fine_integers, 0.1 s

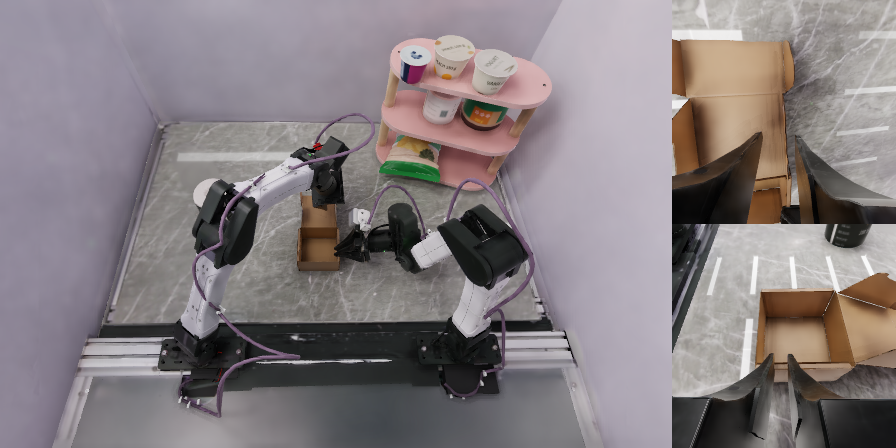R 247 -19 76, 3 98 -20, 100 -3 2, 16. L 392 -5 78, 38 -18 -91, -1 -98 19, 35. Camera -187 17 949, 51 -3 -86, -2 -100 3
24713,-1916,7630,-13744,-13535,-11422,1626,39152,-499,7783,28939,444,5773,3509

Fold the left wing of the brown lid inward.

24594,-1954,7348,-13982,-13448,-11175,1580,38971,-1138,7737,29520,273,5875,4536
